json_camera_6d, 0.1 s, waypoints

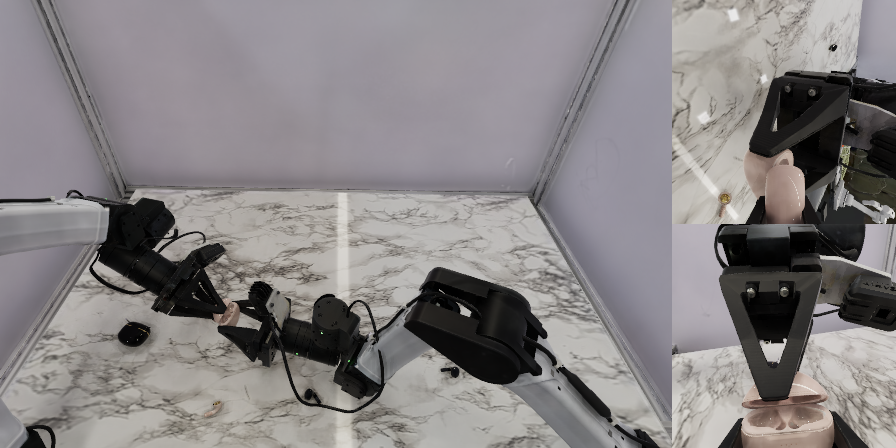R -178 161 685, -96 -24 12, 25 -64 73, 49. L -201 143 669, 79 57 22, 56 -53 -64, 19. Camera 673, 2 -75 -66
{"right": {"position": [-0.178, 0.161, 0.685], "rotation": [0.102, -0.733, -0.673, 0.251, -0.636, 0.730], "gripper": 0.049}, "left": {"position": [-0.201, 0.143, 0.669], "rotation": [0.248, -0.634, 0.733, 0.555, -0.527, -0.643], "gripper": 0.019}}

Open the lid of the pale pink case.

{"right": {"position": [-0.178, 0.164, 0.687], "rotation": [0.094, -0.738, -0.668, 0.254, -0.631, 0.733], "gripper": 0.038}, "left": {"position": [-0.202, 0.143, 0.670], "rotation": [0.250, -0.652, 0.716, 0.282, -0.659, -0.698], "gripper": 0.016}}
